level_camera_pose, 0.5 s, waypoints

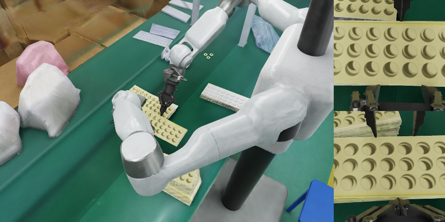R -26 918 748, -28 87 -41, -83 0 56, 0. L -88 913 653, 19 93 30, 84 0 -54, 63. Camera 1031, 0 76 65, 100 0 0
R493729437472587459417500556000 L478728413519593530584500446063

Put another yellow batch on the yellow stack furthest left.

R496728415473583451412500548000 L485727395518593531587500450063
